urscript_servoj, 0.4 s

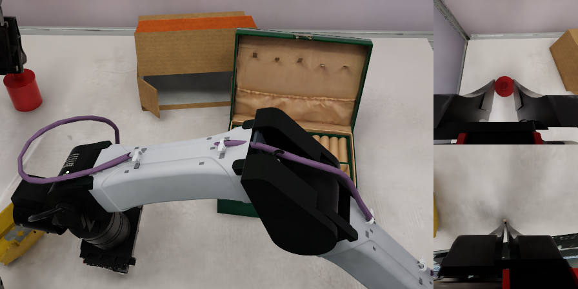R joints 78 137 114 -66 22 86, 123 143 17, 38 -6 -92, -13 -99 1, 5. L joints 12 106 63 18 15 7, 510 396 120, 92 -2 -40, -3 -100 0, 39. Camera -246 -5 699, 67 0 -74, 1 -100 1
servoj([1.3627, 2.3862, 1.9829, -1.1510, 0.3878, 1.4987]) # right
rq_move(239) # right
servoj([0.2136, 1.8534, 1.1023, 0.3214, 0.2533, 0.1187]) # left
rq_move(133) # left

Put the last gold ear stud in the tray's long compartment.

servoj([1.3530, 2.3471, 2.0684, -1.2848, 0.4194, 1.4520]) # right
rq_move(255) # right
rq_move(130) # left
